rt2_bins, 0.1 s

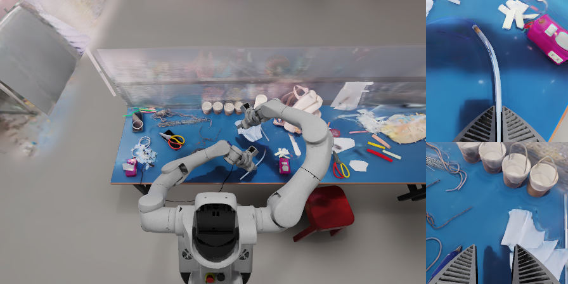R 625 -165 160, 35 21 -91, 52 -86 0, 49. L 397 -245 36, 16 -46 -87, -74 -64 21, 6. Camera -125 -2 1328, 48 1 -88, 0 -100 -1

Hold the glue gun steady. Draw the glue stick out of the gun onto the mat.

0 128 128 129 128 128 128 150 129 128 126 131 127 127 255
